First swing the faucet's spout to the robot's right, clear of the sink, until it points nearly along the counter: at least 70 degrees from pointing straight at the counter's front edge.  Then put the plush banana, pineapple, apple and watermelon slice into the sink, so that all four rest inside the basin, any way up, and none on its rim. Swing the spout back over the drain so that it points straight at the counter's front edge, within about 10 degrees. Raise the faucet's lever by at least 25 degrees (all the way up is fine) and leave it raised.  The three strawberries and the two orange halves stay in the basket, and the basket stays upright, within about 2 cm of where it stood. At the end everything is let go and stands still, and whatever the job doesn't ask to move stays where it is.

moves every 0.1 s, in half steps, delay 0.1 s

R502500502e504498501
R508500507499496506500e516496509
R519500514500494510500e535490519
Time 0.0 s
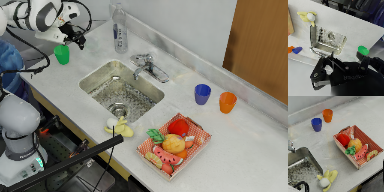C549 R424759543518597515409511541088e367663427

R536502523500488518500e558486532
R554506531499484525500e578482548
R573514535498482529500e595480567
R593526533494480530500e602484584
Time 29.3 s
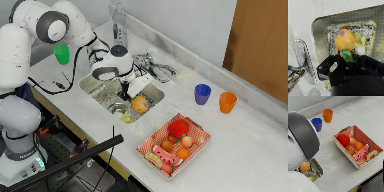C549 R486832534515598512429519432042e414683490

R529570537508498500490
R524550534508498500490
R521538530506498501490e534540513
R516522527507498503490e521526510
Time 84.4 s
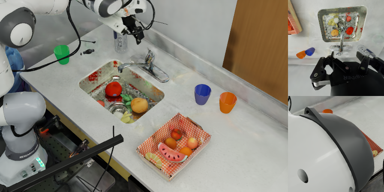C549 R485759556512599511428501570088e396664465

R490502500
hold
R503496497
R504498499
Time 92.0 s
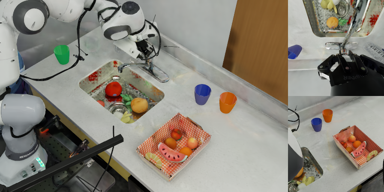C549 R498789565516595527424494565034e398677491

R472524492510502471490
R476522493509502477490
R483518496506502489490
R487514497
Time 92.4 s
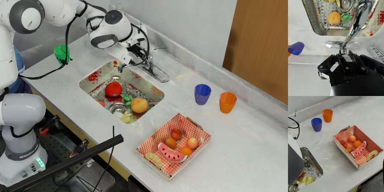C549 R495791563530590532424503565034e395675489

R489512498
R491510498
R491510498
R491510498
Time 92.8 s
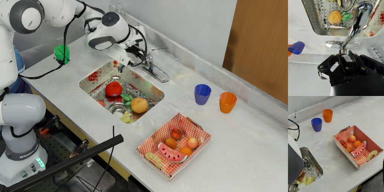C549 R495791563532589532424504565034e394675488

R492510500
R494508499
R494508499
R494508499
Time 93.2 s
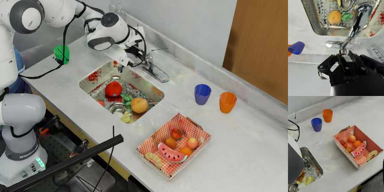C549 R495791563533589533424504565034e394674488

R494508499
R496506499
R496506499
R496506501
R496506501
R496506501
R496506501
R496506501
R496506501
R496506501
R496506501
R496506501500502502524
R496506501500502502524
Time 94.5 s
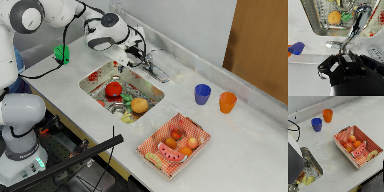C549 R494791563532589533424503565034e395674488

R496506501500502502524
R499498506500500502516
R505490511502500500506
R505488513
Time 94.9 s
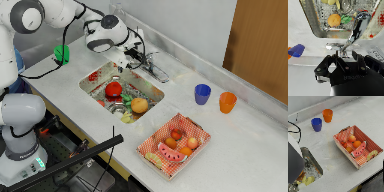C549 R493794561531589532425503566058e395674488

R505488513
R505490511
R502494508
R500500502
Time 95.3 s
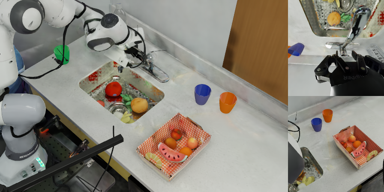C549 R494792563532589533425503566058e395674488

hold
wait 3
R489504488495500503500
R479504478493500506500
R460502458486500511500
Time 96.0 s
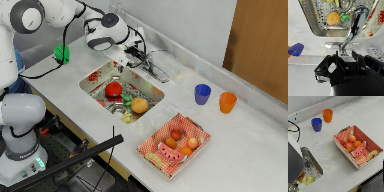C549 R494792563531589533425502566058e395674488

R442502439481498516500
R424498426480498519500
R415496422480498521500
R416494426484498520500
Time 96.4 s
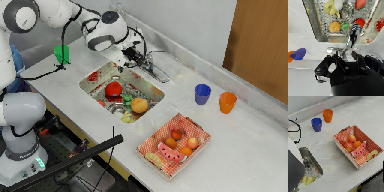C549 R488794556525594523425504566058e391672486

R422494433488498519500
R442496441491494516500
R462496447493490514500
R486496454494482510500
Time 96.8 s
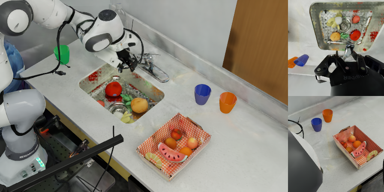C549 R480793547518597515424504565058e389668479

R506494460493478508500
R530494459493464504500
R555494453490454502500
R578494454488446503500
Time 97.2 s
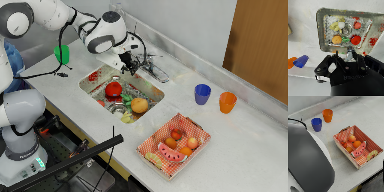C549 R482794541514598512418504557058e391668476

R593494459488442503500
R603496473488442501500
R609500484488440501500
R610504498486440501500
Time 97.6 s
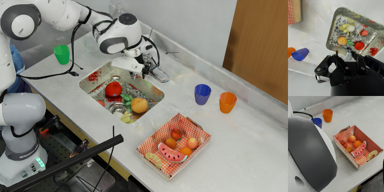C549 R494792533509599510406505533058e398670478

R615508510486438501500
R617508521488438501500
R619510529488438501500
R616510542488438503500
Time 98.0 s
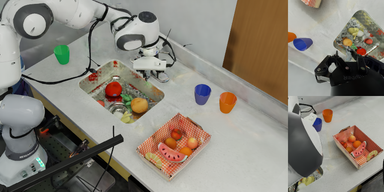C549 R509792532505600506400505505058e406676486

R614510553491440504500
R608510562491442504500
R600510566493444504500
R580510558495454503500
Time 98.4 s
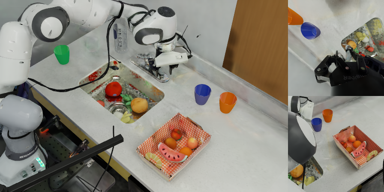C549 R521792536502600502402502480058e416685492

R562510550497464503500
R543508536498476500500
R526504527500484500500
R516502519502490500500
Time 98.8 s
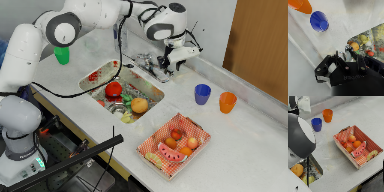C549 R531793542500600499407500463058e424695496

R510500516502492500500
R507500513502494500500
R507500513502494502500
R505500511
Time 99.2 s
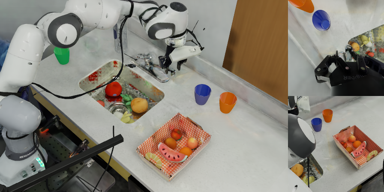C549 R532793543500600499408500460058e425697496

R504500509
R503502505
hold
hold
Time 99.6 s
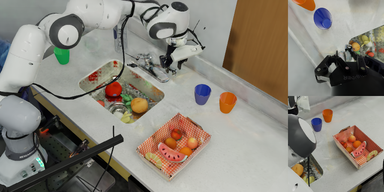C549 R533793544500600500409499459058e426698496

hold
hold
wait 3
R499486496500500500517
R499472496500500500517
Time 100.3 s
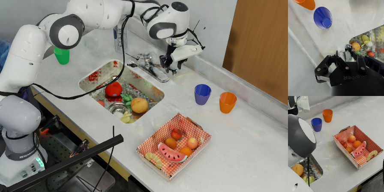C549 R532793544499600500409499459059e427698496

R497430497500500500514
R495392497
R456372497496510499500
R417368496492520500500
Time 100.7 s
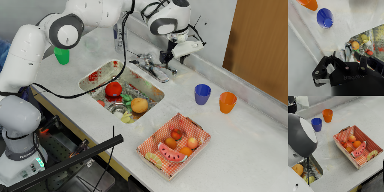C549 R533786546499600501409500458075e425696496

R364410497486532501500
R321456498484540503500
R296496496482544504500
R289516489482546504500
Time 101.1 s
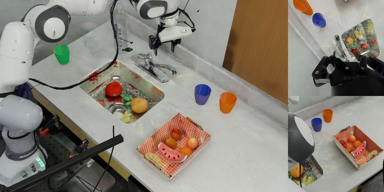C549 R517772549498600497404497471075e415686493

R292520486484548501500
R298520483488548501500
R302520482487548499500
R304522484490548500500
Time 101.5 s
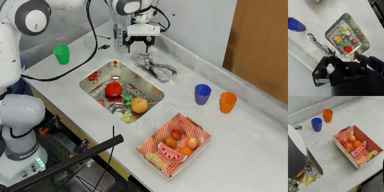C549 R488774552493599488401492493075e400677489

R317548485488552501500
R329574486488554501500
R373618483485554499500
R410652483485554497500
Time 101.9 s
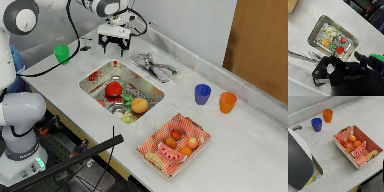C549 R461781553487598483402490518075e392672484

R446676485487552499500
R471692488485552497500
R484690481489538496500
R488682474492524493500
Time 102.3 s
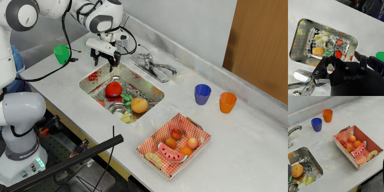C549 R450804552480596481410489542075e390677493

R490654472494512493500
R488624472499506494500
R491584479
R497556484
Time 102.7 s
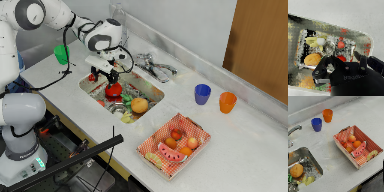C549 R447828549479595479413492549075e390687504

R501528487
R504510491
R504502491
R504500491
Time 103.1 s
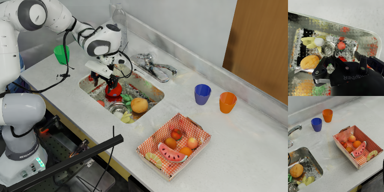C549 R446833548479595479413492549075e390690506

R502500491
R502500491
R500500492
R496498493
R495496497
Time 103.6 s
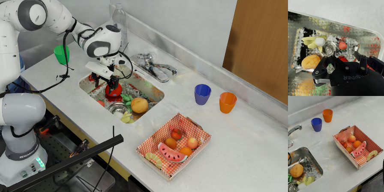C549 R448834547481596479413493549075e390690506

R494494499
R496494501
R498494500
hold
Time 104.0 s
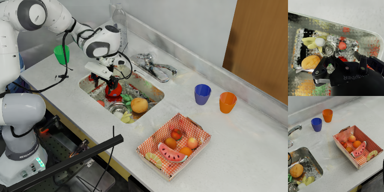C549 R447833547481596480413492549075e390689506

hold
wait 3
R499516496
R497530495
R492560490
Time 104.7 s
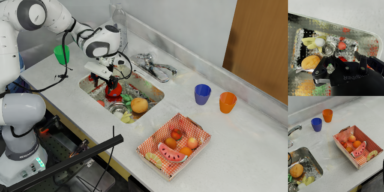C549 R446833547480596481413492549075e390689505

R489586486
R492602481
R494606481
R498596482
